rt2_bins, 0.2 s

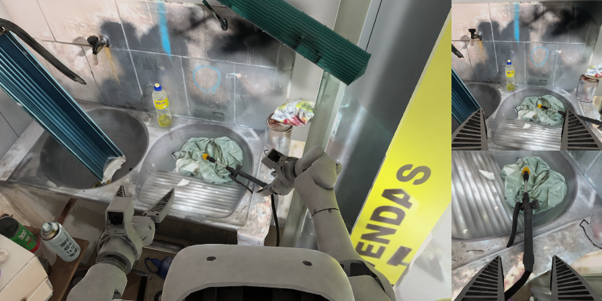R 602 -83 68, 39 31 -87, 81 -56 16, 75. L 406 244 313, 92 -2 -38, -3 -100 -1, 119. Camera -43 14 1036, 63 4 -78, 4 -100 -2

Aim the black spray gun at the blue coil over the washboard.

0 129 128 126 127 129 128 177 128 128 128 128 128 128 2
